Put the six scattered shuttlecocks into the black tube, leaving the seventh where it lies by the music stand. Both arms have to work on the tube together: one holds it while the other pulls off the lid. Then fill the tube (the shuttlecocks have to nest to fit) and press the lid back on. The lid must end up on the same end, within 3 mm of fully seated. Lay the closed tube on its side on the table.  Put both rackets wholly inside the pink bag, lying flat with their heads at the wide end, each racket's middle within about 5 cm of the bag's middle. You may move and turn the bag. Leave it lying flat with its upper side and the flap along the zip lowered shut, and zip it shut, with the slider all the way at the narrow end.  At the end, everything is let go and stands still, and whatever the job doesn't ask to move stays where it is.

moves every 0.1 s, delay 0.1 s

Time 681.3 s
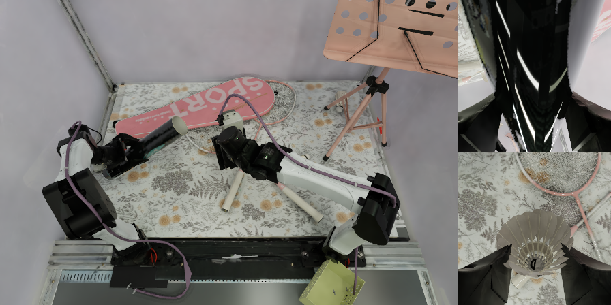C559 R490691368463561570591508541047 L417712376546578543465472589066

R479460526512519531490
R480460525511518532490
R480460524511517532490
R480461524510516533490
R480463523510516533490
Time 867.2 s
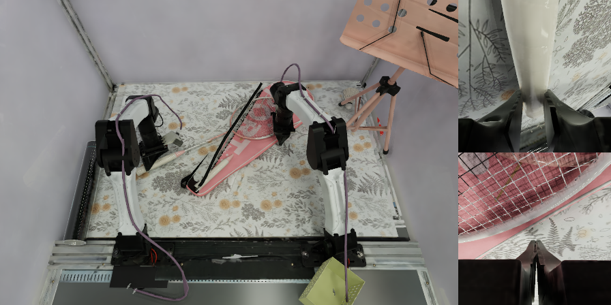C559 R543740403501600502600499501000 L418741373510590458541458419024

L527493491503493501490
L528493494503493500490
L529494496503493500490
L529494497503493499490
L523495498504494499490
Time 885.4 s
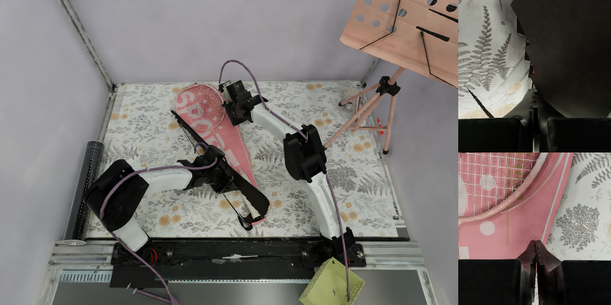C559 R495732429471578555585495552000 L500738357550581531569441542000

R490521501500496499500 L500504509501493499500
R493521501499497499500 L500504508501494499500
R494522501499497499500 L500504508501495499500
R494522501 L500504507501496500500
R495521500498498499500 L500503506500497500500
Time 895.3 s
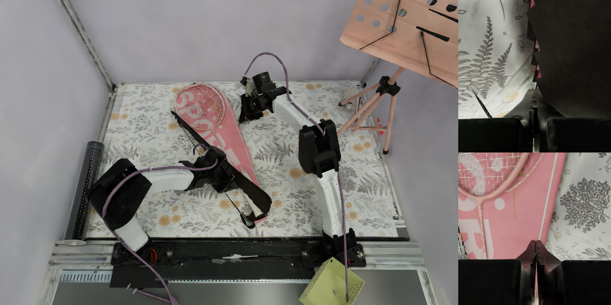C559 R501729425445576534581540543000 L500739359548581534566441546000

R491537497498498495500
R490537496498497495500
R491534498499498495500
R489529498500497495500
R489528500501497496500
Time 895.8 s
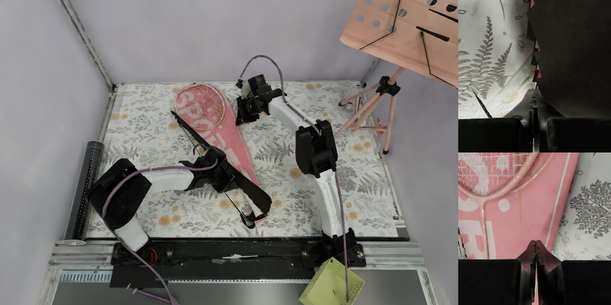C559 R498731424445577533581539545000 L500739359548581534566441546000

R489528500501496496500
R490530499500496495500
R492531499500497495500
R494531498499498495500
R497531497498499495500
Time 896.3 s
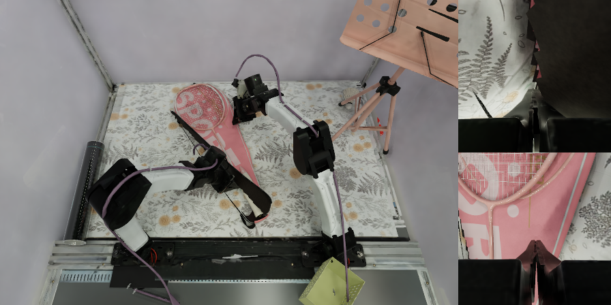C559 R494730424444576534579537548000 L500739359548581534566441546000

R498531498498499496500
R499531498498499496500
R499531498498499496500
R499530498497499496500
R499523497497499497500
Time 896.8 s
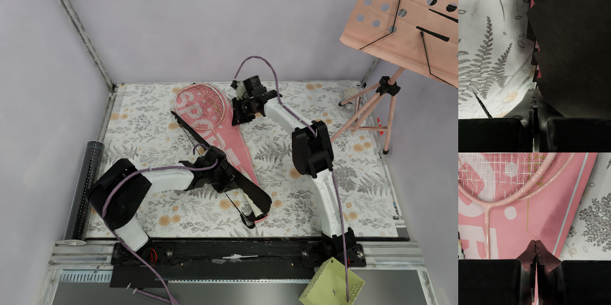C559 R494732425444575534579536550000 L500739359548581534566441546000

R500521495497500497500
R502521493496500496500
R504521492495500496500
R505521491495500496500
R505520491495500496500
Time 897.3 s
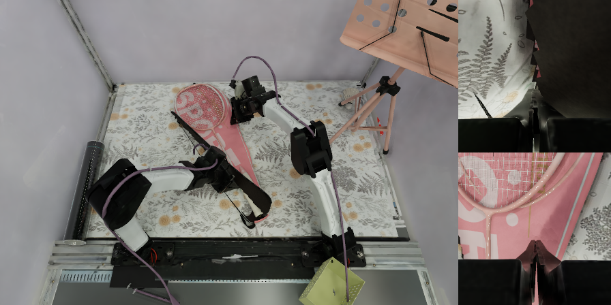C559 R492732426443574535578536551000 L500739359548581534566441546000

R505520491495500496500
R505520491495500496500
R505520491495500496500
R505520491495500496500
R505520491495500496500
R500500500500500500500
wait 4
R506495499498501499500
R512489499497502499500
R524490499494504499500
R536491499492506498500
R543492497490507498500
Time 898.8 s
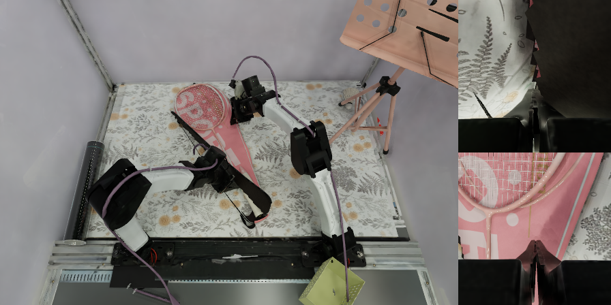C559 R493732426443575535578536551000 L500739359548581534566441546000

R549492498489509498500
R547491498490509497500
R540497496491508497500
R533502494493506496500
R519498497497503500500
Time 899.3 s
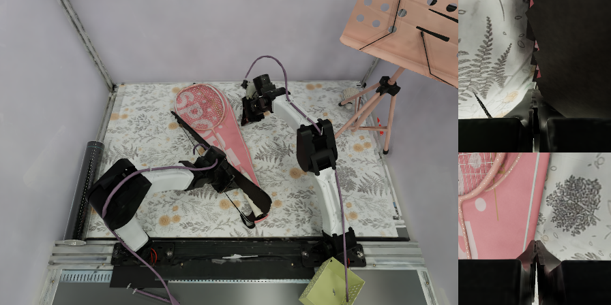C559 R505736426448580530583538540000 L500739359548581534566441546000

R509489500
R505486504503501503500
R504485506504501503500
R503487507504502503500
R503487509504502504500
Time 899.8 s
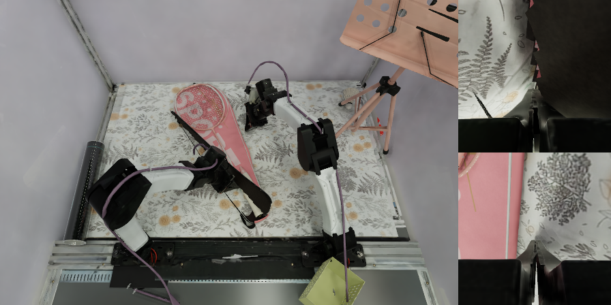C559 R508741423451583527584538538000 L500739359548581534566441546000

R503490508504502503500
R504491506503502503500
R504491505503502503500
R505491504502502502500
R506491503
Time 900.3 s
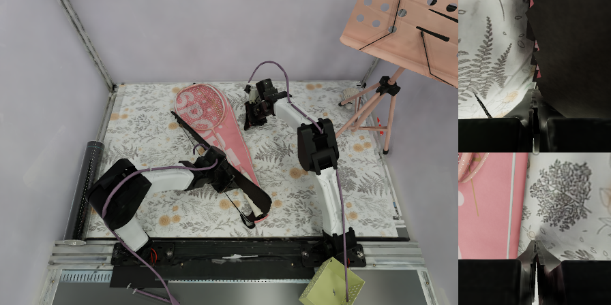C559 R507741425448581529583539539000 L500739359548581534566441546000

R506491502
R506491502
R506492502
R506492503
R506492502
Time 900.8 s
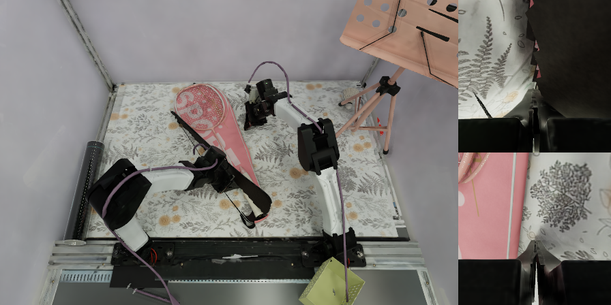C559 R507741425448580529583539539000 L500739359548581534566441546000

R506492502
R506492502
R506492502
R506492502
R506492502
R504494502
R501498501500500500500
R500500500
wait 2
R503500502
R503499502
R502499501
R501499501
R501495501
R501490501501502501500
R496489500
R491488499
R486489498
R483489498502501501500
R478490497504499500500
R474490496504497501500
R479490497503497501500
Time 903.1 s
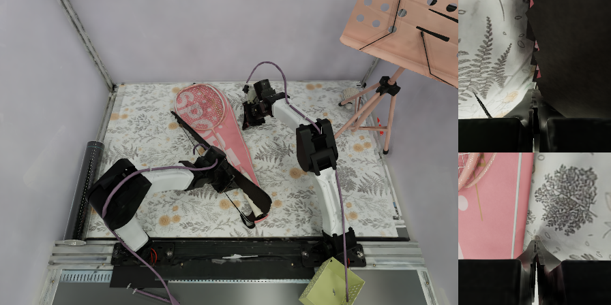C559 R504741425450581531584537539000 L500739359548581534566441546000

R482490498503497502500
R484490499503497502500
R483490500503496502500
R483490500503496502500
R480490499504495502500
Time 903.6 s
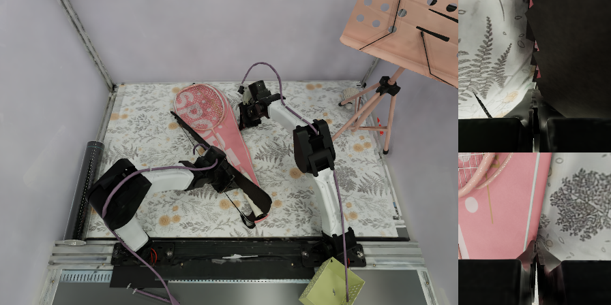C559 R501741424450581532584536542000 L500739359548581534566441546000

R479490498504495502500
R478490498504494502500
R478490497504494503500
R480490497503495503500
R483490497502496503500
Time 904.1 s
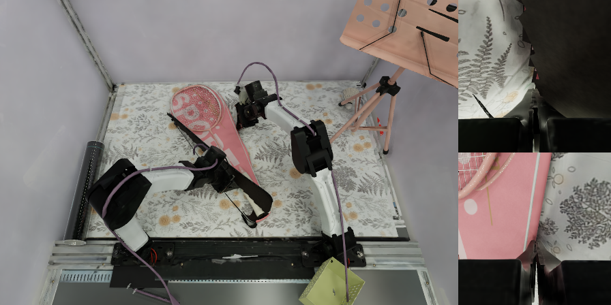C559 R498740424450580533583533545000 L500739359548581534566441546000

R486490497501497503500
R486490498501497503500
R486490497501497503500
R486490497501497503500
R488491497501497503500
R491491498501498503500
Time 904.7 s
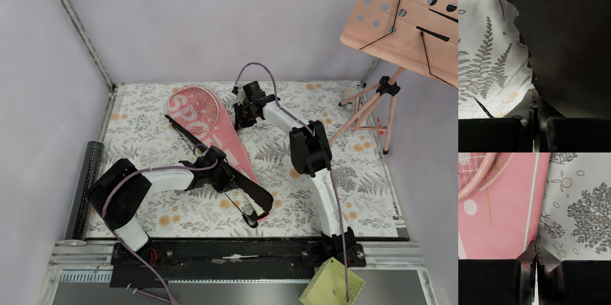C559 R496740424449580533582533547000 L500739359548581534566441546000

R494491499500498503500
R497491501500499503500
R499491502
R500491502
R500492503
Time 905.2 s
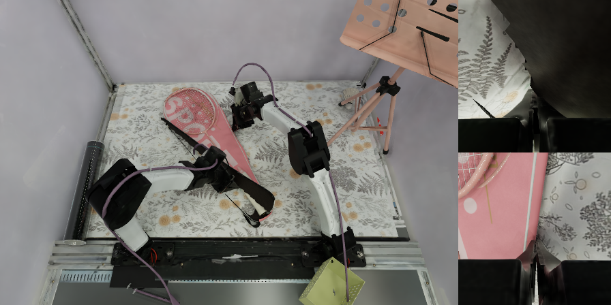C559 R494740423448579531581534549000 L500739359549581534566441546000

R501492503
R501493504
R502494504
R501494503
R501495503
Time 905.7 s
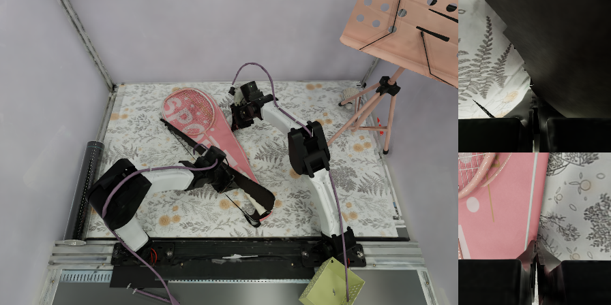C559 R493740423446579530580535549000 L500739359549581534566441546000

R501496502
R501496502
R500496502
R500496502
R500496502
R500496502
R500496501
R500496502
R500496502
R500497501
R500497501
R500497501
R501497501
R501497501
R501498501
R500498501
R500498501
R500498501
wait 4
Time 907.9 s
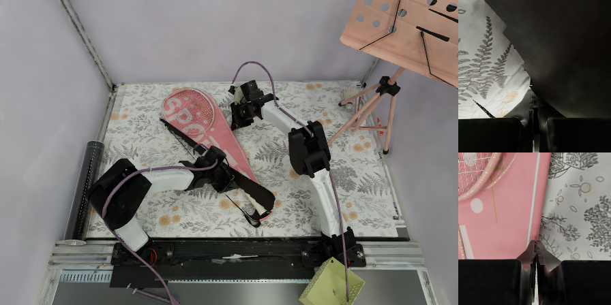C559 R493738423446578531579535550000 L500739359549581534566441546000

R501502500
R508489501 L492495495
R515476503499500499500 L484490491
R521463504 L477486486
R520466504 L479485487
R521477485495497497500 L476485492501501499514
R519493464489495495500 L471488495500501499510
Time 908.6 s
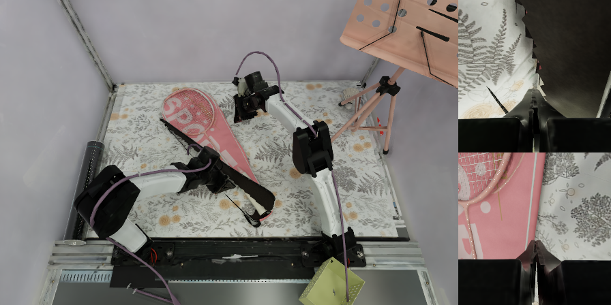C559 R498727427446577535580534548000 L495734358549579537564439545001

R518503448485492493500 L463489497500501498509
R515510453485493494500 L471490495
R514512451485493494500 L474490501502504497519
R513514449485492494500 L473492507503504495519
R515515441483492493500 L466493514503503494514
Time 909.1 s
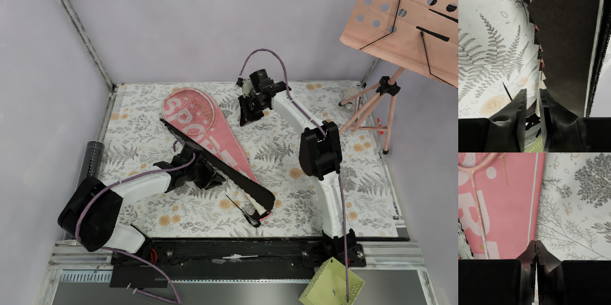C559 R503724416450582526581534548000 L485731361551577540561436546022

R512512451485493495500 L474493510504504495500
R510509450486492495500 L479488511506506493519
R510509447485492495500 L480485513507507492519
R513512439483491494500 L474484518508506490514
R511511448484493495500 L479486515507504492500
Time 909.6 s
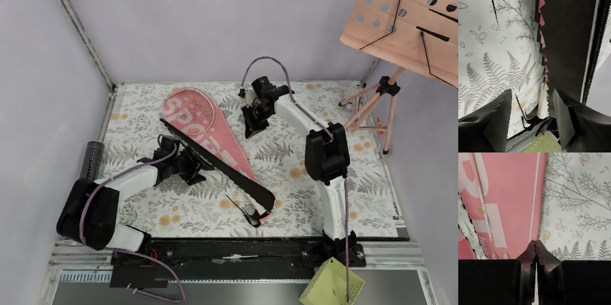C559 R507725401454588514581535548000 L472729369554572543556431546048

R511510448484493495500 L482486515508506492519
R513510446484493495500 L483486517507507492519
R515511438482492494500 L476485523508506491513
R512509447484492495500 L480485522508505493500
R512507447484492495500 L483484522508506493513
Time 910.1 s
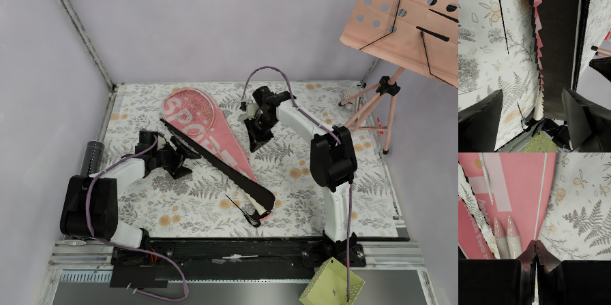C559 R512725384459591500580536548000 L458726379559565549548424543067

R513508445483492495500 L484484523508507493513
R516510436481492494500 L478484529508505492510
R513509446483494495500 L481487522506504494500
R505507452485494496500 L484489521505505495506
R498507457487495496500 L486489523505506495506
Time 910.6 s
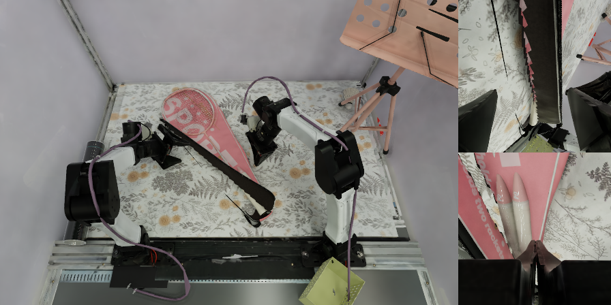C559 R515725372463593490579537549000 L450724389562559552544419539080

R494508455486496496500 L480491530504505495505
R495508460487497497500 L484494521503504496500
R493507466488499497500 L486495520501505496500
R490507470490500498500 L487495521500506496500
R485508469490500498500 L482495530500505496500
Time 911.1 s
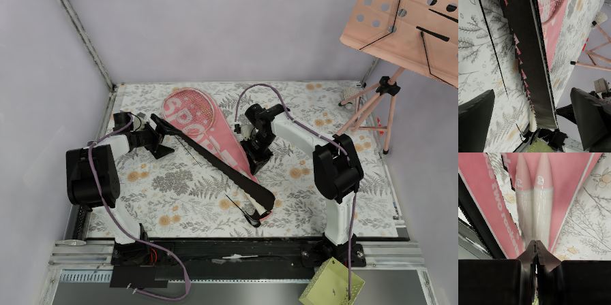C559 R511726363465593485577537552000 L443723400564555554543417535086

R489508472491500498500 L486497521500504497500
R488509474491501498500 L487498518499504497500
R489510477492501498500 L488498519499504497500
R486512475492501498500 L483497529499504497500
R490511477492501498500 L486498520499503497500
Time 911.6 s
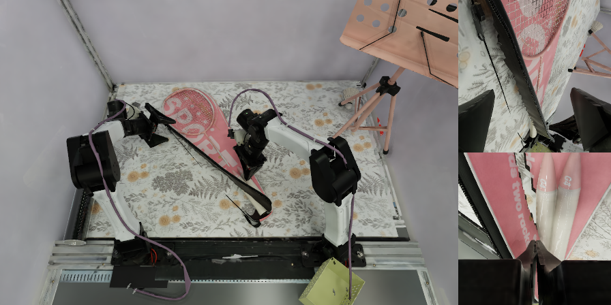C559 R505726358466592483577538551000 L435723413564555554543416533086

R491514477492501497500 L486498519498504497500
R492516479492501497500 L487498519498504496500
R491518479492501497500 L483497528499504496500
R494518480492500497500 L487499519499503496500
R496521481492500496500 L487499517497503496500
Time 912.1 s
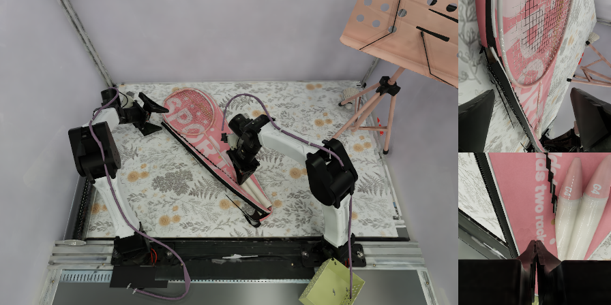C559 R498727354465592483577539551000 L425724428564554555544416532086

R498524483492500496500 L487498518497504496500
R498528483492501496500 L483496528498504496500
R500527483491500495500 L487498518498503496500
R502530484491500495500 L490508510496503495500
R503533485491500495500 L494516506495503495500
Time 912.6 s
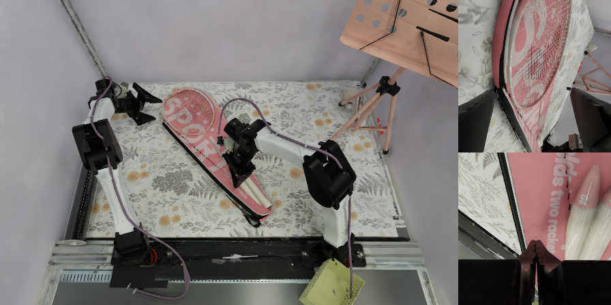C559 R495728353463592484576540551000 L418726439564554555544416532086

R505533486491500494500 L498518505497504496500
R506531485490500494500 L501520499498503496500
R510514487491499494500 L504517492498503496500
R514500488491499494500 L504511493499503496500
R527492484493497495500 L503510493499502497500
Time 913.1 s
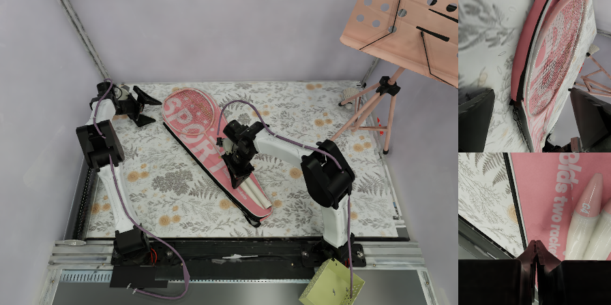C559 R495730353463591485576540551000 L417732442565554553543416533086

R536485481496495496500 L504510494498502498500
R534486482498494497500 L503510493498502498500
R541495477500492498500 L503511493498502499500
R546508472500490497500 L504511493498502499500
R551518469501489496500 L503511493497502499500
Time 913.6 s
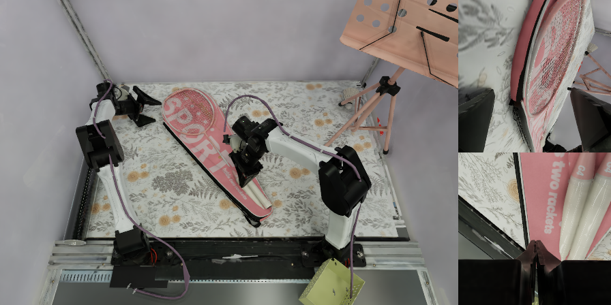C559 R503722349462591487574539555000 L417732442566552553542415532086

R551516472503489498500 L503511494497501499500
R546513477506488500500 L503511494496501500500
R543513479506488500500 L503510494496501500500
R533514484504490499500 L502511494496500500500
R528515486502491498500 L501510495495500500500
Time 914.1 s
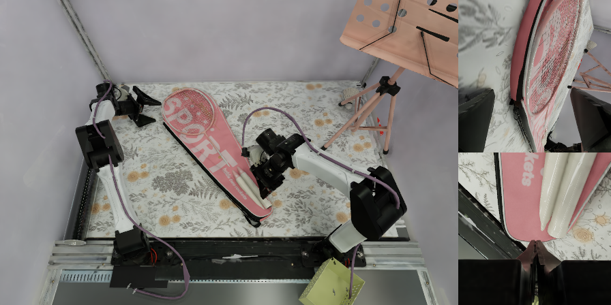C559 R520723340460591492566534567000 L417732442568551553542414529086

R526516487501492497500 L501510495495499500500
R526516485500493497500 L500509496496499500500
R525514485499494497500 L500509496496499500500
R521513487498495497500 L500509496496499500500
R519514488497495496500 L500509496496499500500
